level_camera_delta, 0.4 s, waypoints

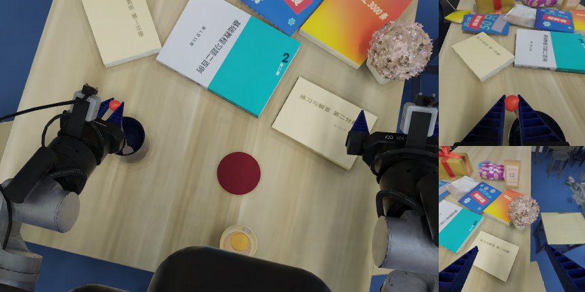R 291 871 253, 9 56 83, 100 -3 -8, 103. L -201 1016 322, 34 51 79, 92 -1 -39, 21. Camera 1124, 0 97 23, 100 0 0

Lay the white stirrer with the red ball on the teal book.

L512419525495493497479
